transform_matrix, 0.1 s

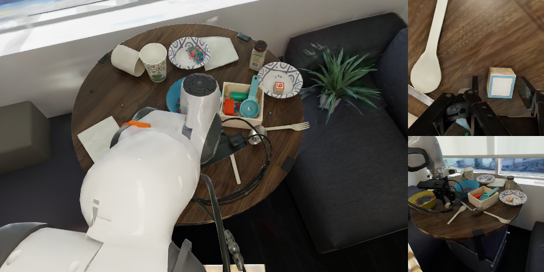R 407 -104 30, -2 -1 -100, -48 88 0, 51. Camera 51 -113 861, 45 1 -89, 1 -100 0
matrix: -0.877 -0.480 -0.018 0.407 -0.480 0.877 -0.011 -0.104 0.022 -0.001 -1.000 0.030; gripper: 0.051

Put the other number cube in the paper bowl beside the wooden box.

matrix: -0.879 -0.477 -0.001 0.406 -0.477 0.879 0.000 -0.103 0.001 0.001 -1.000 0.021; gripper: 0.052
